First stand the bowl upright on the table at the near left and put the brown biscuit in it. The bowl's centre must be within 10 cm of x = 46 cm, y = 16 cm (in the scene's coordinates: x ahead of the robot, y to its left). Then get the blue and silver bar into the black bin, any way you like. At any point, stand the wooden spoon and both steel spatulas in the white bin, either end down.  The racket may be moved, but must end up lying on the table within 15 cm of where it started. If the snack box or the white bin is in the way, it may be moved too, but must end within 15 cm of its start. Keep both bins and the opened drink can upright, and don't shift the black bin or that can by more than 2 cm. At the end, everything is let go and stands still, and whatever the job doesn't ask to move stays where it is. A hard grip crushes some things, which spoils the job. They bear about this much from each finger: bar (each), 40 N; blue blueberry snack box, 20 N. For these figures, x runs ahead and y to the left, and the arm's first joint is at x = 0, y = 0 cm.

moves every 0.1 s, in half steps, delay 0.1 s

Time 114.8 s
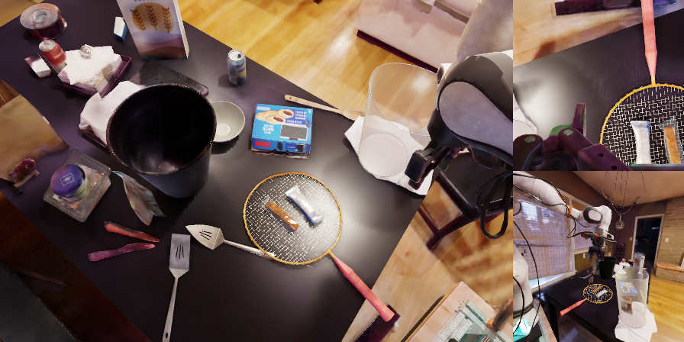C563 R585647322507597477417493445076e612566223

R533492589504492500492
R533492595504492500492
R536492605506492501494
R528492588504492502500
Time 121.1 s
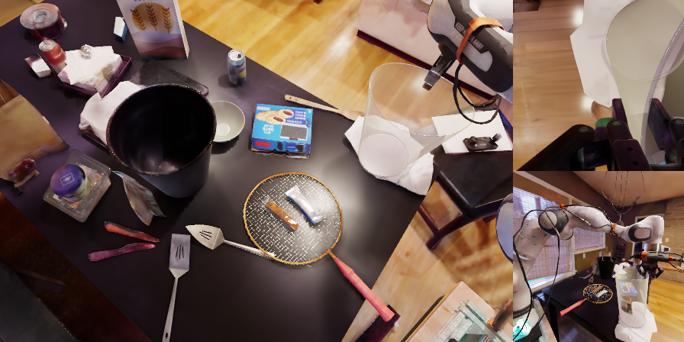C563 R614667399502600503434503425019e601592277

R504502502500500498486
R500502504
hold
hold
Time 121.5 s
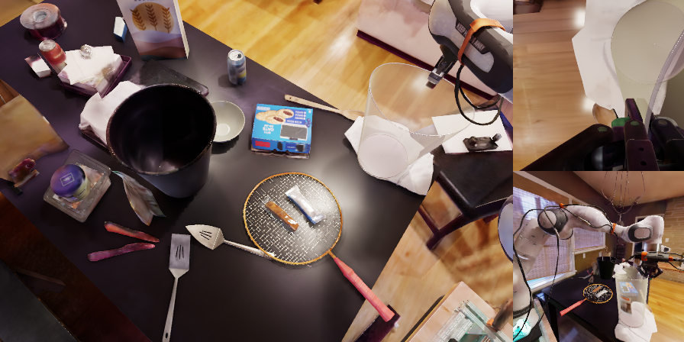C563 R615667398502600503434504425004e601591277

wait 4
R500484504
R500468504
R500442502
R500420502
R500414500
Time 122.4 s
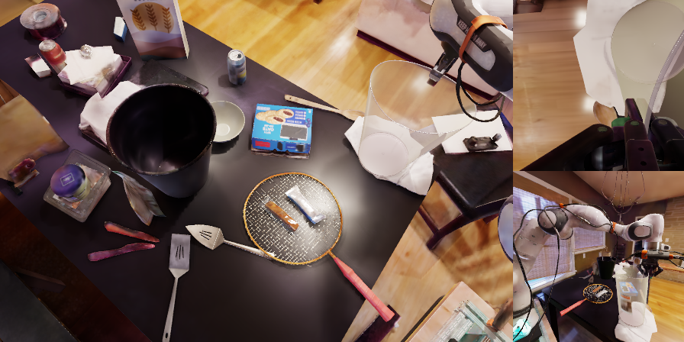C563 R614664399503600503435504424004e601591277

R502418500
R502442500
R504466500
R504482500
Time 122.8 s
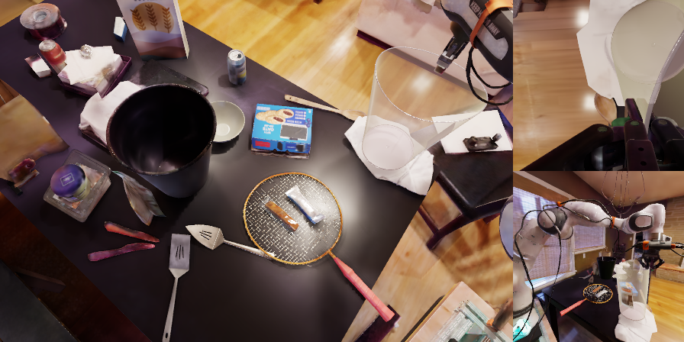C563 R614654399503600504435505424004e601591277

R504490500
R502492500
R502492500
R502494502
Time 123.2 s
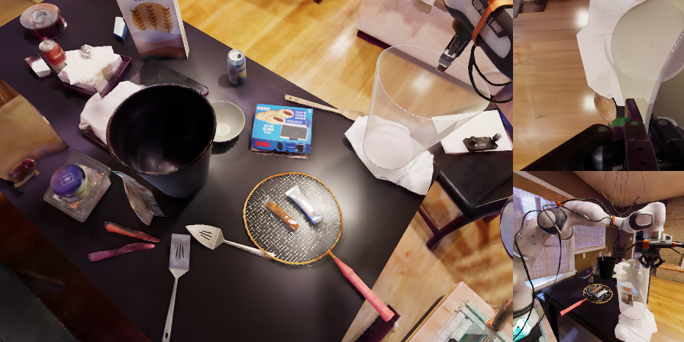C563 R615653399503600503435504424004e602591277

R500496502
hold
R496502502
R496502500
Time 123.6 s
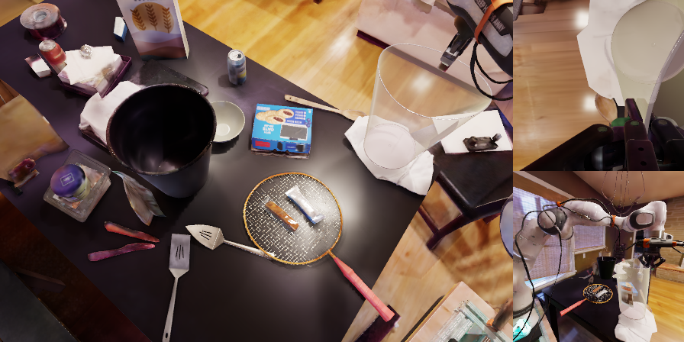C563 R615652399503600503434504425004e602592277

hold
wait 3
R488498475
R473498450
R459498426
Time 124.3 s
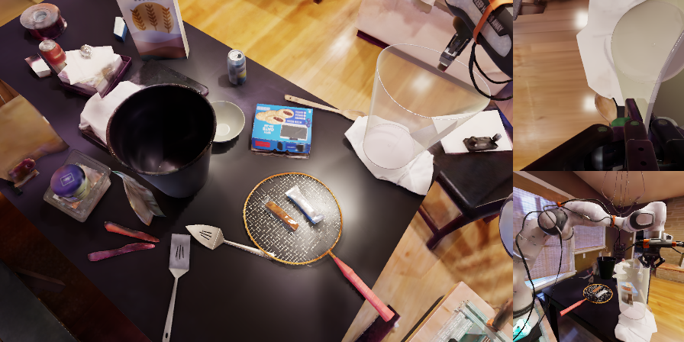C563 R614652398503600503434504425004e602591277

R447498405
R444498399500500504497
R443500389
R447504387501500506497
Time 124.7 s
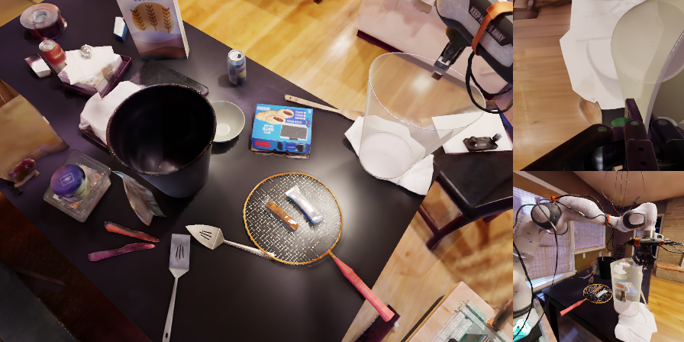C563 R608651390504600501434504425004e600584269

R449508390503498506497
R449510388503498506497
R449510388503498506497
R451510390503500506497
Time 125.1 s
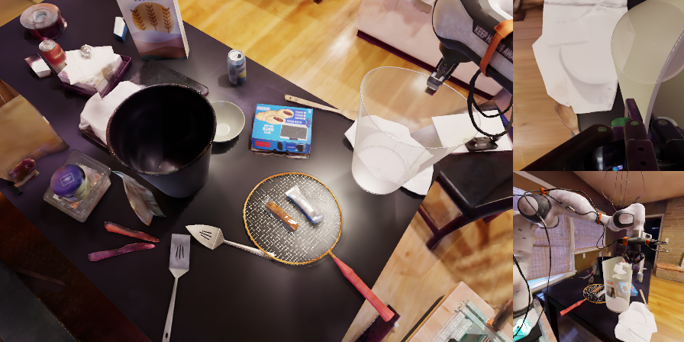C563 R601651377503600500434502425004e601576257

R449508390505500506497
R449510390505500506497
R450510394505498506497
R450510392505498506497
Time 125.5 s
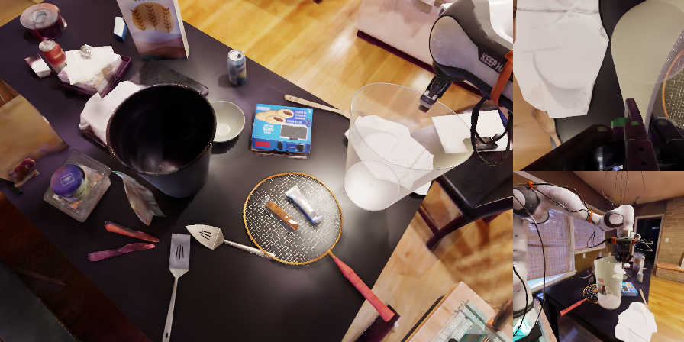C563 R594651365503600500433502425004e603571246

R450510392505498506497
R452512396505498506497
R452512394505498506497
R452512394505500506497
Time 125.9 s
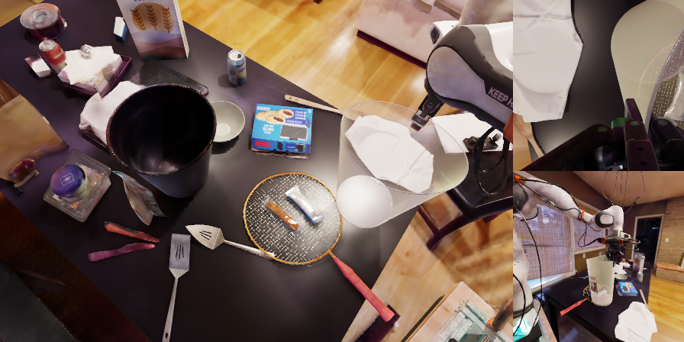C563 R587650352502600499434501425004e606568235

R452512398503500506497
R452512396503500506497
R452512396505498506497
R454514400505498506497
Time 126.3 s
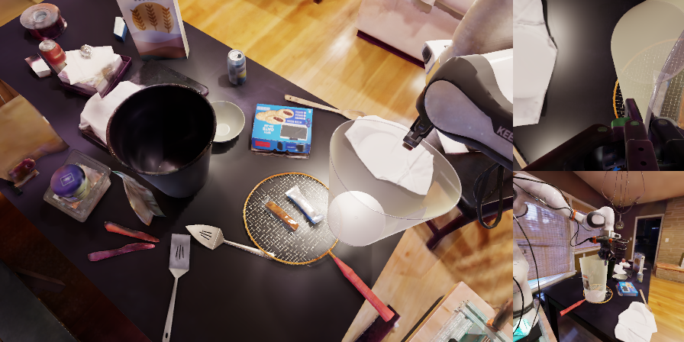C563 R580650340501600499433500425004e609567225

R452514398505498506497
R452514396505498506497
R455514402505498506497
R454514400503498506497
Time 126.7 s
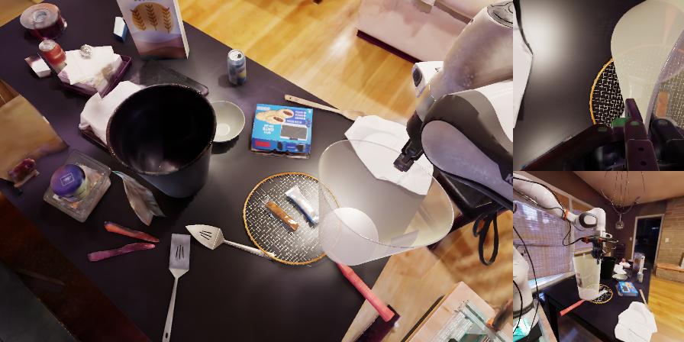C563 R573650327501600499434500425004e613566216

R454514398503500506497
R455514402503500506497
R452514398501500508497
R452514394501500508497
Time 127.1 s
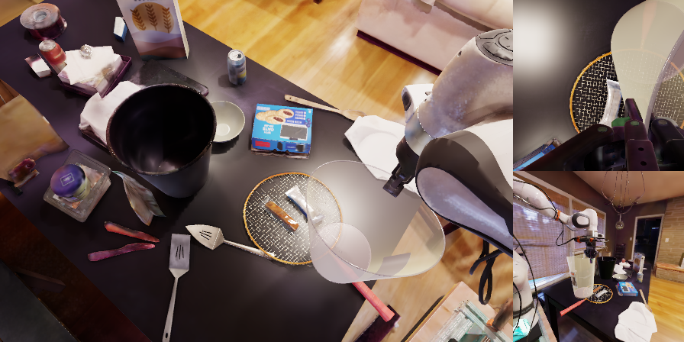C563 R567650316502600500434501425004e616567208

R452514396499500510497
R452514392499500510497
R449514390497500510497
R454516394497498508497
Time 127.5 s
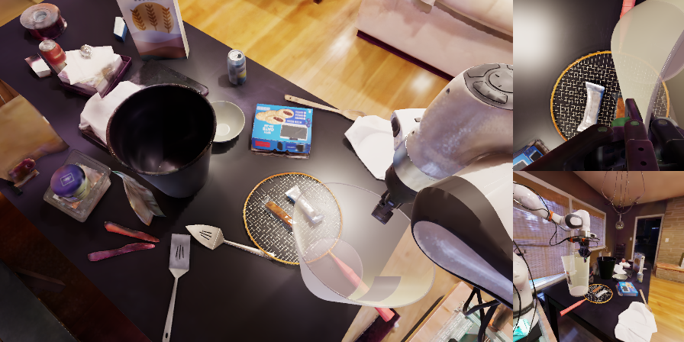C563 R560650304501600501434502425004e620569201

R458538401497498508497
R463560411495500509497
R476558434495500509497
R482568458497500510497
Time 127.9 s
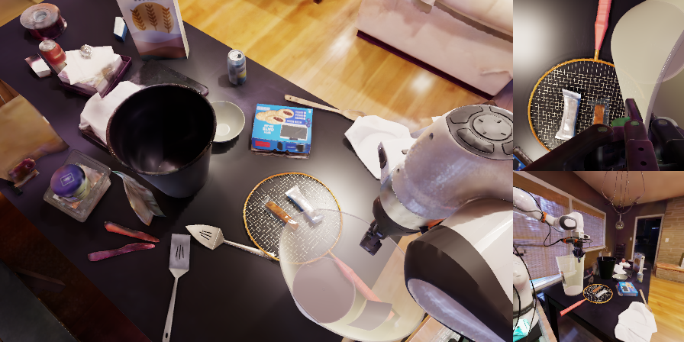C563 R554653293502600500434501425004e623571196

R488568475499500510497
R488566481499500510497
R488562481499500510497
R486556483499500510497
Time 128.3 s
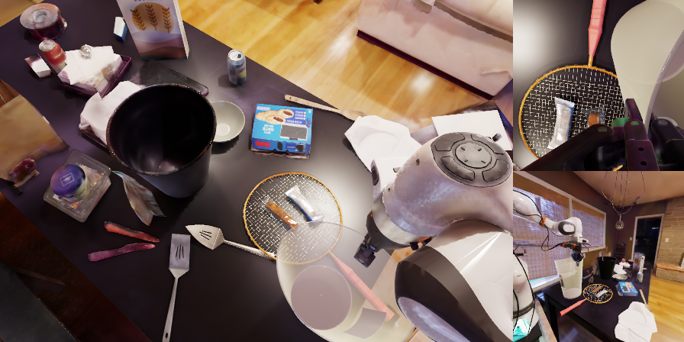C563 R554661290501600500434501425004e623571195

R486550483499500510497
R486544483497500508497
R484536483497500508497
R485534485497500508497
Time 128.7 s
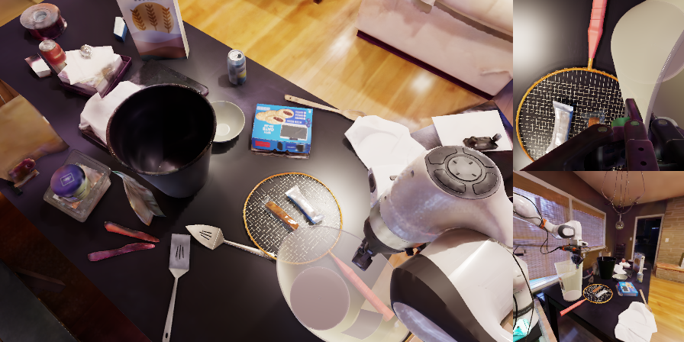C563 R554666290501600501434501425004e623571195

R485534485497500508497
R485536485497500508497
R485536485497500508497
R485532485497500510497
